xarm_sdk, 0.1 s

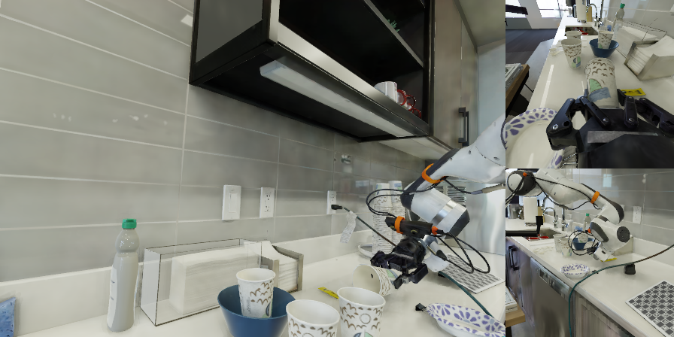R 539 -234 82, 17 86 -47, 98 -19 2, 68. Camera 237 531 316, 75 -65 7, -66 -75 6
arm.set_servo_cartesian([539.4, -233.6, 81.7, 177.6, -61.8, 81.3])
arm.set_gripper_position(657)

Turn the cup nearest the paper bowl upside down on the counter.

arm.set_servo_cartesian([533.6, -236.0, 95.4, 180.9, -63.2, 78.9])
arm.set_gripper_position(649)
